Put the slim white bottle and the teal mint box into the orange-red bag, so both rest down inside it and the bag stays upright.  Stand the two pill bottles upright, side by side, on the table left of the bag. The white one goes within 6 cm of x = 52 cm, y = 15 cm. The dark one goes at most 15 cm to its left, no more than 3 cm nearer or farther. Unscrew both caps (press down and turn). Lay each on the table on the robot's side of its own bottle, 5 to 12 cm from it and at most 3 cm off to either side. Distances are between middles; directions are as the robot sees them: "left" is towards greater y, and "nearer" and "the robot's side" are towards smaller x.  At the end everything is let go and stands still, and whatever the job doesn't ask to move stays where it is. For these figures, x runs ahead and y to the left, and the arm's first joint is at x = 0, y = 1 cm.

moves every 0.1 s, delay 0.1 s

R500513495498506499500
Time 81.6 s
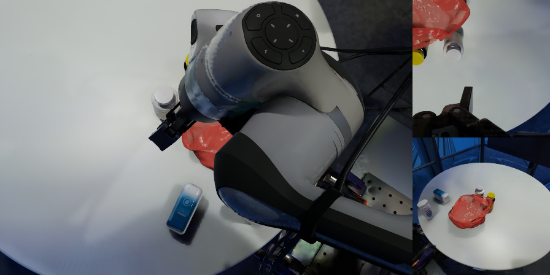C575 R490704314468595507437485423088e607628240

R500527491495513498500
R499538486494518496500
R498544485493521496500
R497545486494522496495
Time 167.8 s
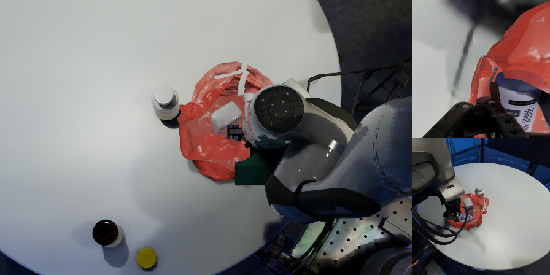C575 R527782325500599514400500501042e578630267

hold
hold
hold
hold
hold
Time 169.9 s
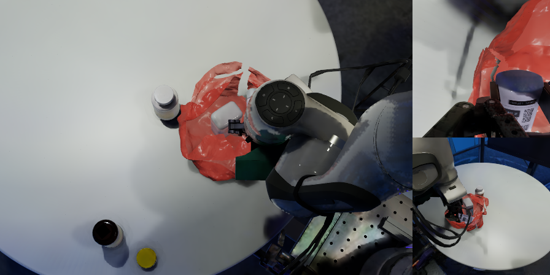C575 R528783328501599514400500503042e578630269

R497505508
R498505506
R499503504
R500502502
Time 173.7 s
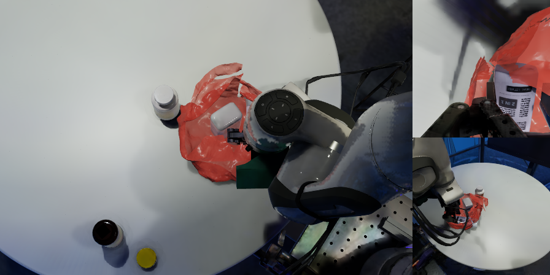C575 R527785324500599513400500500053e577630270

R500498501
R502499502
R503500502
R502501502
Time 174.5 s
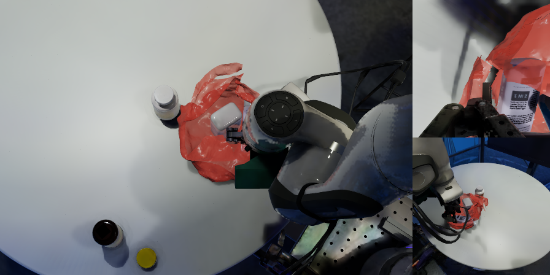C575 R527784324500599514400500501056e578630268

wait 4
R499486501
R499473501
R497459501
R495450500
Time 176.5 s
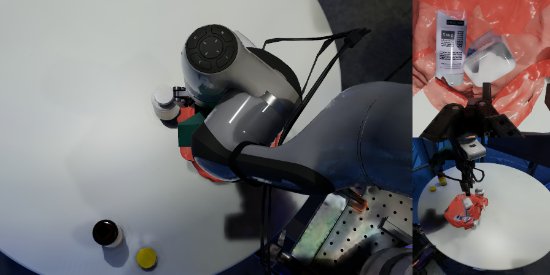C575 R500762337501600509400501499057e574631267

R458511514494502501500
R461512513494502501500
R464512511494502501500
R465511511495502501500
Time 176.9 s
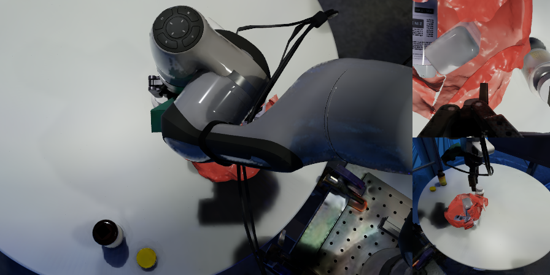C575 R492763341502600506400502499061e569634274

R470510508495502502500
R473512506495502502500
R477513505495502502500
R479514504495502501500
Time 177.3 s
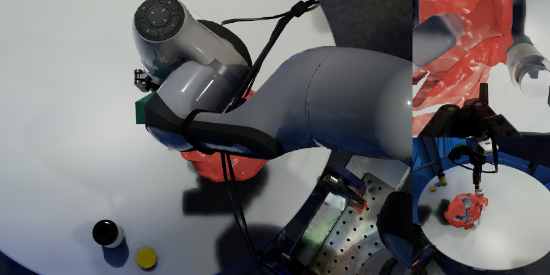C575 R486764343502600505400502498061e565637278

R480513503496502501500
R480513502496502502500
R481513502496503502500
R482512503496503502500
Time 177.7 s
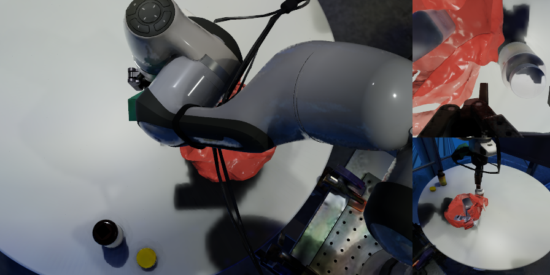C575 R483766344502600503400502498061e562639281

R484511503496503501500
R486510502496502501500
R488508500497502501500
R490508500497502502500
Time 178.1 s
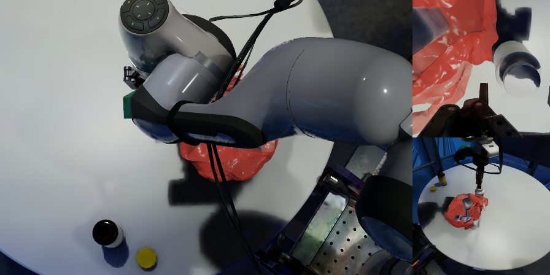C575 R481767345502600503400502499061e561640282

R491507499497502502500
R491507499497502502500
R492506500497502501500
R494505500
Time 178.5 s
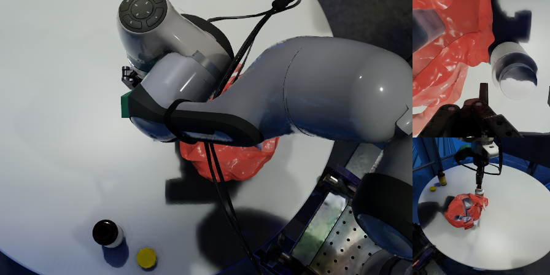C575 R480768345501600501400501500061e560641283

R496502500
hold
hold
R502498500
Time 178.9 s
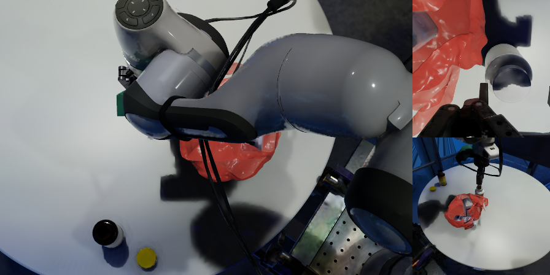C575 R478769345501600500400501501061e559642285

R502499500
R503499500
R502499500
R502499499
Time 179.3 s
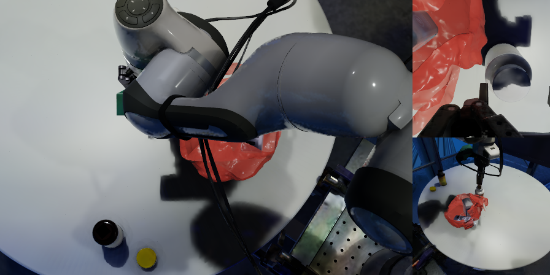C575 R478769345501600499400501501061e559642285

R502499499
R501499499
R502499499
R502499499
R502499499
R502499499
R502499499
R502499499
R502499499
R502499499
R502505500
R502509500
R502512501
R501513503
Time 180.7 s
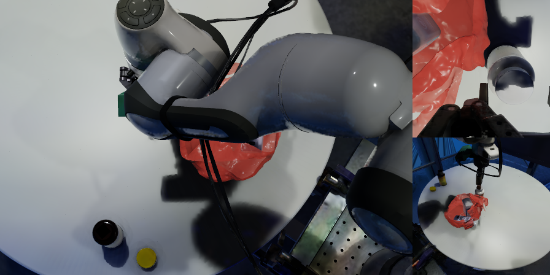C575 R479770344502600499400502501061e559642285

R499513504
R497514506
R496516507502500502500
R495517507502500502500
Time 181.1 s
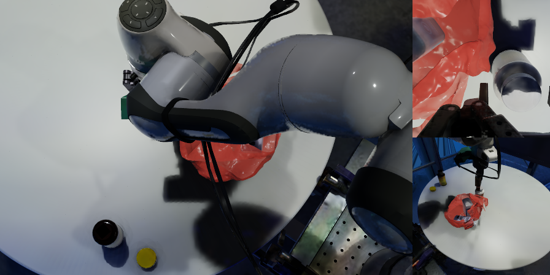C575 R480771344502600498400502501061e559642285

R495515507502500502500
R495512508
R495510508
R495508508
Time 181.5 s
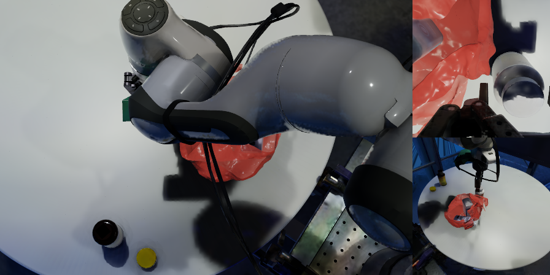C575 R480773343502600498400502501061e559643285

R495508508
R495508508
R496508507502499501460
R497506505501499500460
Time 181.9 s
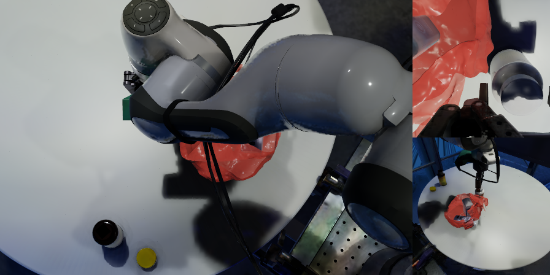C575 R480774344500600499400500501059e559643286

R497503503501499500460
R497500502501499500460
R498499502501499500460
R498499502501499500460
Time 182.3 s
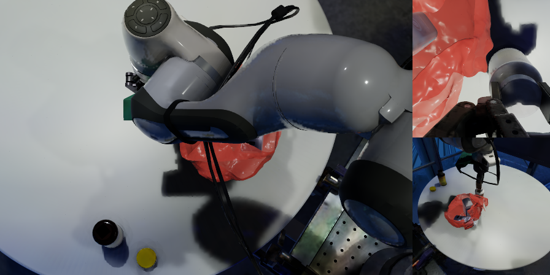C575 R479776345500600500400500501040e558644286

R498499501500500500460
R498499501
R498499501
R498499501
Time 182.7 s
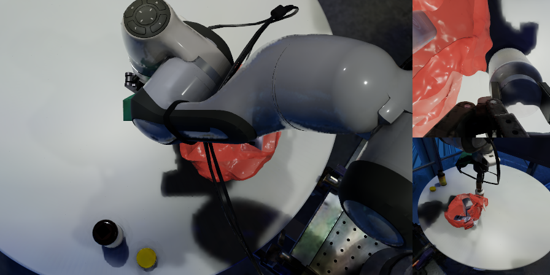C575 R479776345500600500400500500040e558644286

hold
hold
hold
hold
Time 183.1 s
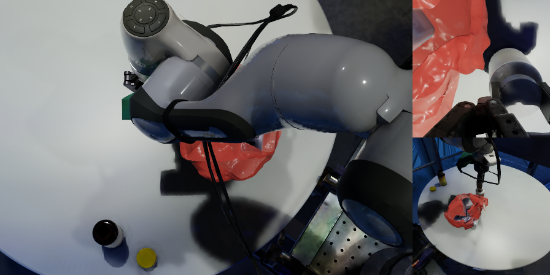C575 R479776346500600500400500501040e558644287

R501499499
R501499498
R501499498
R501499498
R501499498
R501499499
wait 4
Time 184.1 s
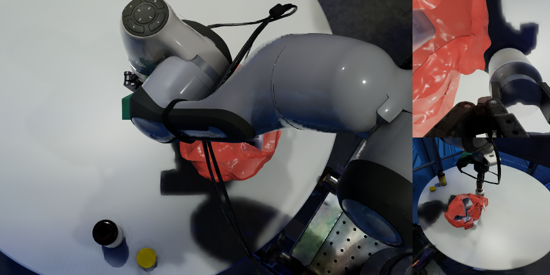C575 R479776346500600500400500501040e558644286

R497487497
R494474495
R488470485
R484469475
R481477465
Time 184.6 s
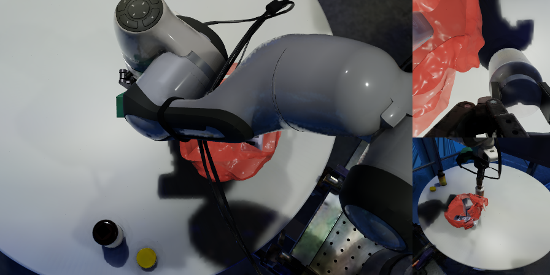C575 R476771344500600499400500501040e558643285

R480485460501501500490
R482493458
R485497458
R490499457500502499490
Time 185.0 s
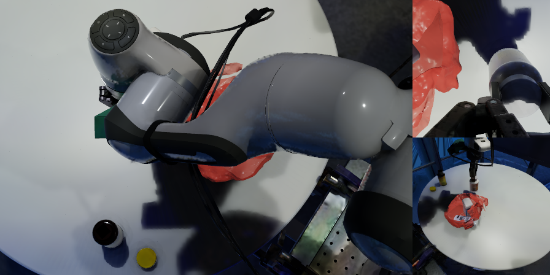C575 R468766334500600500400500500040e557641280

R493499457
R498498456
R501497455501503500490
R505496455
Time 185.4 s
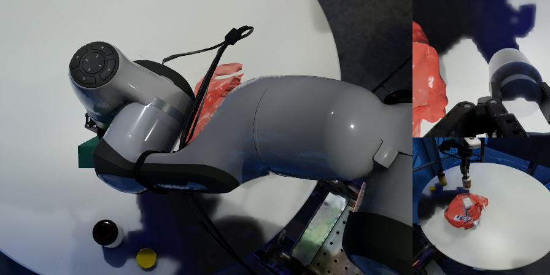C575 R464767321501600499400501501040e555641276

R507496454
R508500456
R509503460502502502490
R508504469502502503490
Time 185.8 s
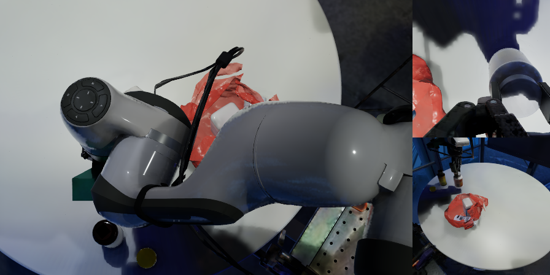C575 R464767308503600499400503502040e556639272

R508509477502502503490
R507511484501502503490
R506512488501502502490
R504511490501501502490
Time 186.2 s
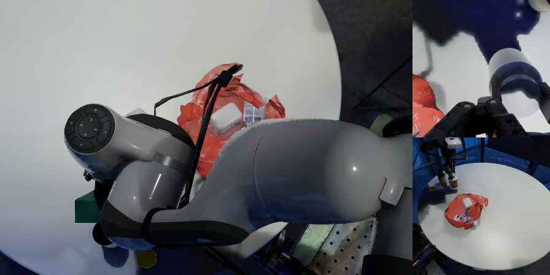C575 R465769301503600499400503503040e556638269

R502510491501501503490
R501508493501501503490
R501510495501501503490
R500511497
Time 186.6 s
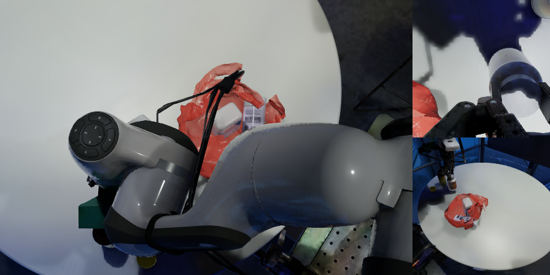C575 R466772299502600499400502503040e556638269

R500513498
R499513498
R499511498
R499508499
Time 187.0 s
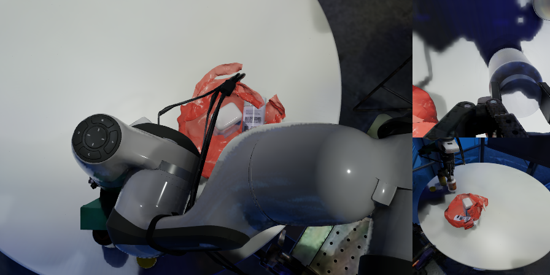C575 R466774298502600499400502503040e555638270

R499505499
R499504499
R500503499
R501503499
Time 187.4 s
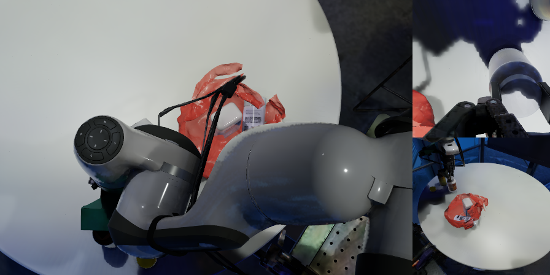C575 R465775298501600499400501504040e555639270

hold
hold
hold
hold
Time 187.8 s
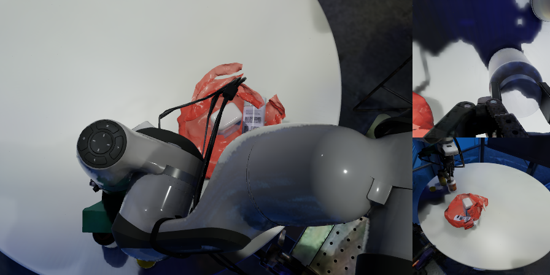C575 R465775298500600500400500504040e555639270

hold
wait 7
R504499500500500499490
R506501498500500498490
R508502498
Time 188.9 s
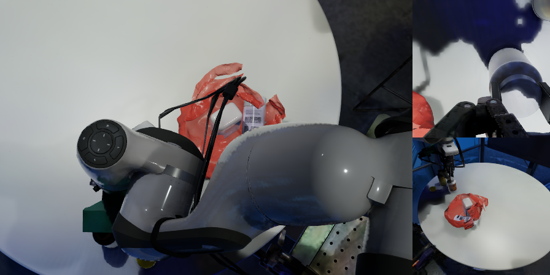C575 R466775298500600500400500504040e555639270

R508504498499478498490
R508507498499455498490
R508509498499438498490
R508512499498430498490
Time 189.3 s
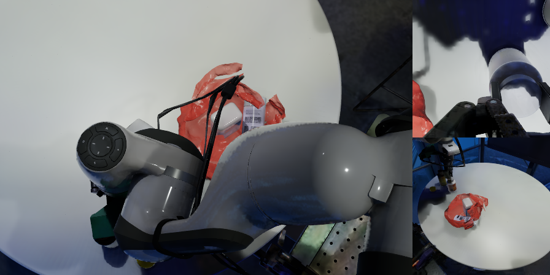C575 R466776298500600501402500479040e555639271

R507514499498426498490
R506517499497424498490
R505520498497424498490
R505522498497424498490
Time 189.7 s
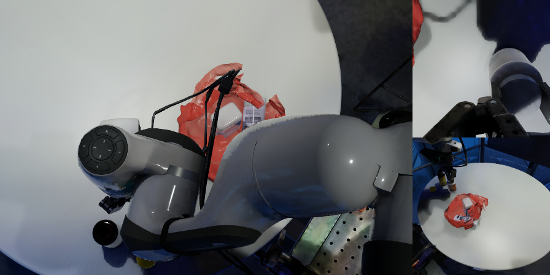C575 R466776298500600502451502413040e557639273

R505523497497424498490
R506524497496423498490
R506524497496446497490
R506524496496468497490
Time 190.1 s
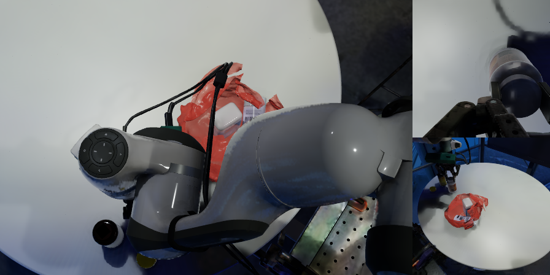C575 R466776299500600503514503401040e558639276

R506524495496485497490
R507526495496492497490
R500500500500500500490
R500500500500500500490
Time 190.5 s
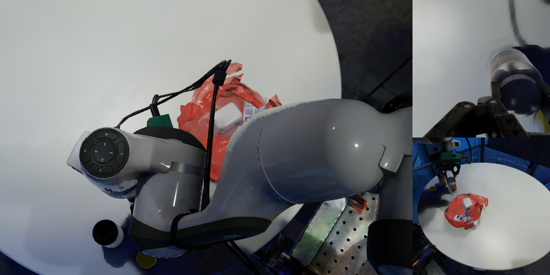C575 R466776299499600503531503405040e558639276

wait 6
R500491500
R500482500
R504471497499506500490
R509462493498512499490
R515467490497513499490
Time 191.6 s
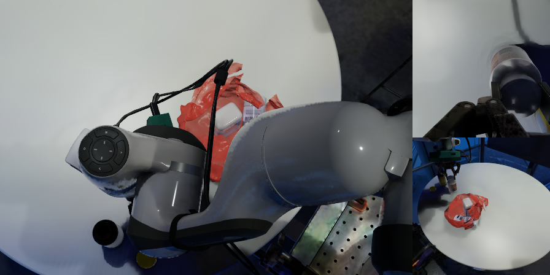C575 R465772299498600503527503404040e559638275

R518476489498511498490
R519486489498509498490
R518493489498507498490
R516495490498507498490
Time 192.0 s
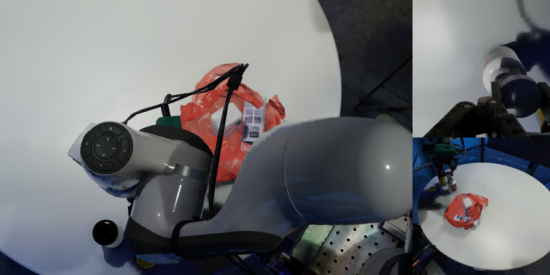C575 R468766297499600502518502402040e564635269

R514495491498506499490
R513494491498506499490
R511494492498505499490
R508494494499504499490
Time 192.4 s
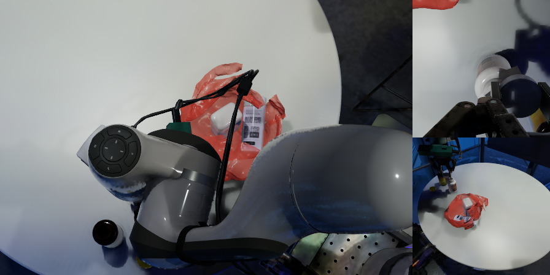C575 R471766295500600501513501401040e565633267

R505495496
R504495496
R503495496
R503495496
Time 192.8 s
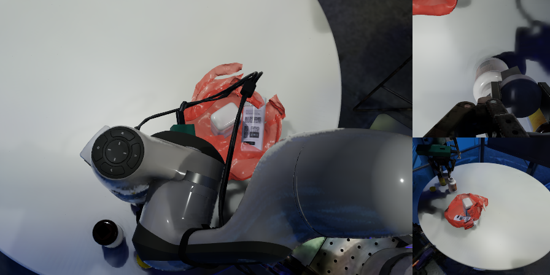C575 R472765295500600501511501401040e566633266

R503496497
R502497498
R502498499
hold
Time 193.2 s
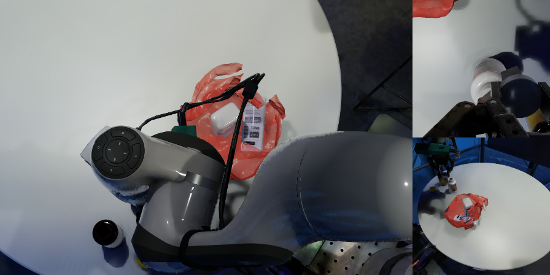C575 R473764294500600500510500400040e567632266

hold
hold
hold
R510504493500507500490
R521508485500515500490
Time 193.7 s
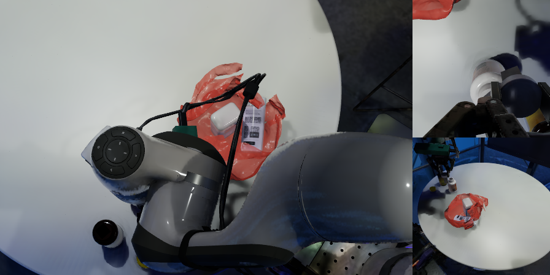C575 R473764294501600500509500400040e567632265

R526518482500522501490
R526526483502525502490
R519534487502526502490
R512540490502526502490
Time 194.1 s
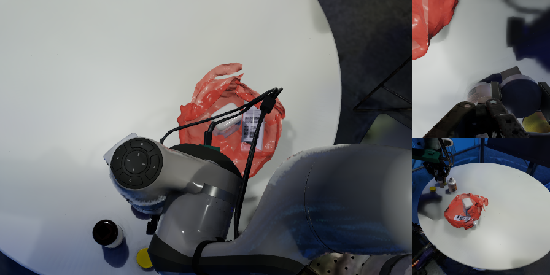C575 R481770289502600499488499401040e568632263

R503544496502524502490
R497545499501520502490
R493540500500515502490
R491536500500509501490
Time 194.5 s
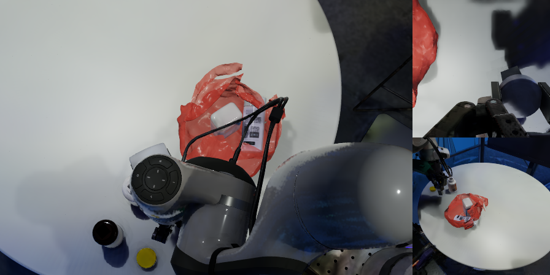C575 R485780287501600500464500407040e565633266

R491532501501504501490
R490528501
R488525501
R488522501
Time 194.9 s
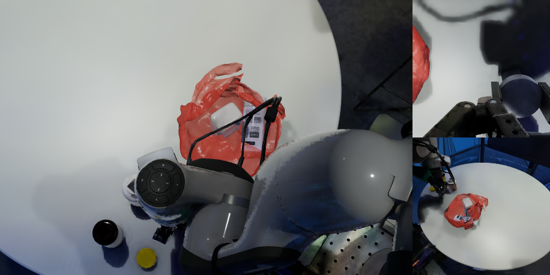C575 R486787287501600500459500409040e561636270

R488518501
R488517501
R488516501
R489517502
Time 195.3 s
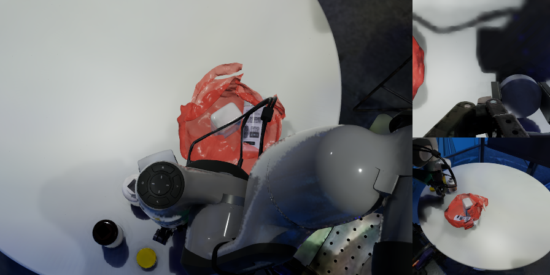C575 R486790287501600500458500409040e558638272

R489518502
R489516502
R489514501
R489512501
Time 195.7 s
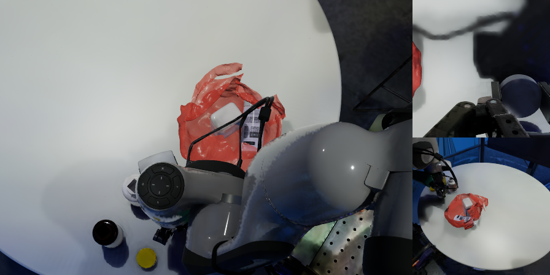C575 R486793287501600500458500409040e557639273

R490510501
R490509501501499502516
R490509502501499502516
R492508501500499501516
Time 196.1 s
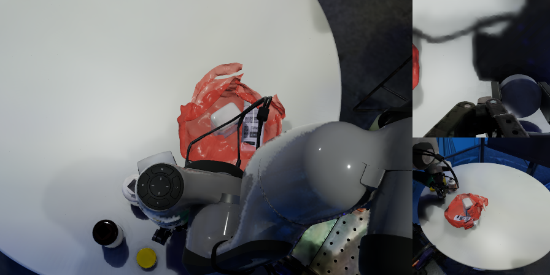C575 R485793287501600500459500409043e556639274

R495507500500499500509
R497504500
R498501501
hold
